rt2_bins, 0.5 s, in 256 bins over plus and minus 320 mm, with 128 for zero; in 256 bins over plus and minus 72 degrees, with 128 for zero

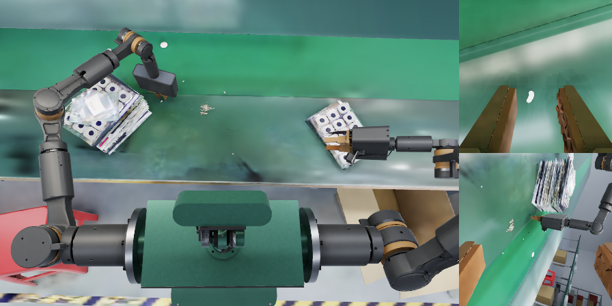R 279 -301 266, 14 92 -37, 5 37 93, 48. L 561 235 28, 0 0 -100, -30 -95 0, 18. Camera -45 -5 1122, 33 -1 -94, 0 -100 1

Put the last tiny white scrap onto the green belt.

0 128 128 128 128 128 128 88 127 129 127 128 128 126 191
